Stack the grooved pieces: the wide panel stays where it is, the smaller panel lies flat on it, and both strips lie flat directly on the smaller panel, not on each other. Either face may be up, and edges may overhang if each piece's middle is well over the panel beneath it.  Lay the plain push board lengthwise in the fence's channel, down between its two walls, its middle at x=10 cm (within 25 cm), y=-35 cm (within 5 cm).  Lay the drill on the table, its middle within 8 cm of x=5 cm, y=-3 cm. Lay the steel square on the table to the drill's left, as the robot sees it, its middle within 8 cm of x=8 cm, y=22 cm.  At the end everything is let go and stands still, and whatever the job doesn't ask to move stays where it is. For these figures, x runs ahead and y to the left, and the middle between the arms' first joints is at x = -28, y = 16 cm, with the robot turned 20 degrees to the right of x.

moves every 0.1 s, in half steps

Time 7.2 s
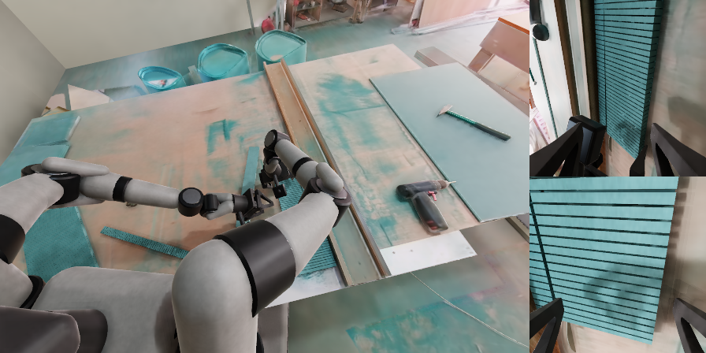C557 R503682356529596505406529481089e521593292 L490658318574565516436576487054e378583305

L508498503
L504498504
hold
hold
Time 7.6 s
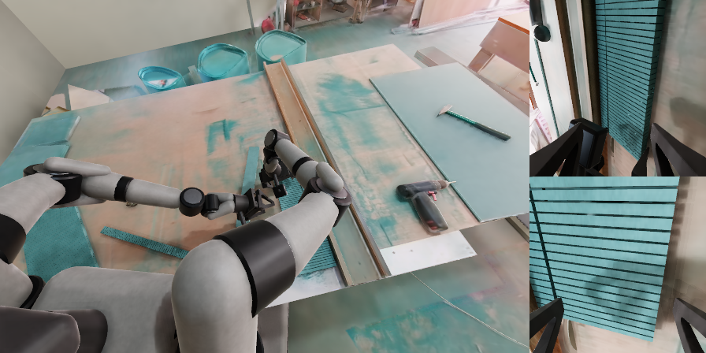C557 R503681356529596506406529481089e521593292 L490658319575565516436576488054e378583305

hold
hold
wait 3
R500504496
R499508494
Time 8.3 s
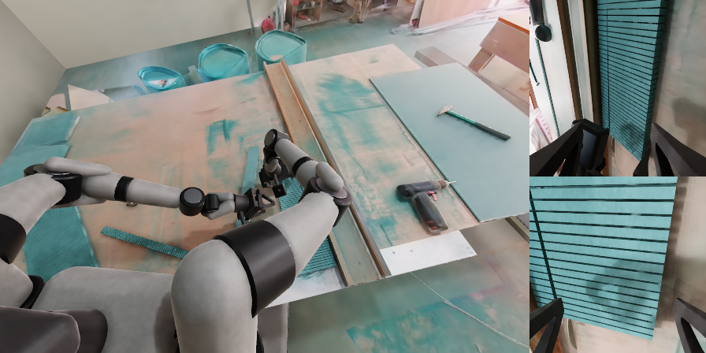C557 R502681356528596506406529482089e521593292 L490658319575564516437577488054e378584305

R497510492
R497512492
R497512490
R499510492
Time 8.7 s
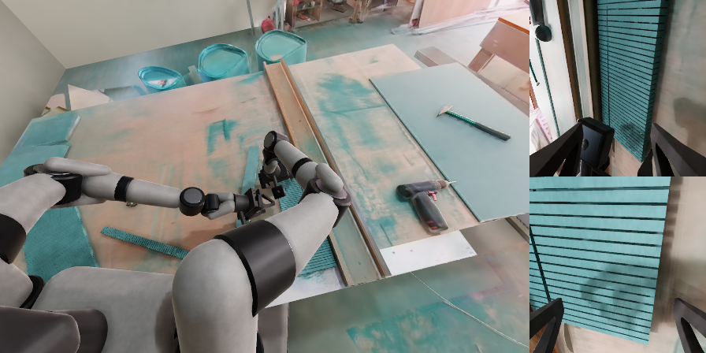C557 R502682356528596506406529482089e521593292 L490658319575564516437577488054e378584305

R501510494
R502512496
R502514496
R502512498
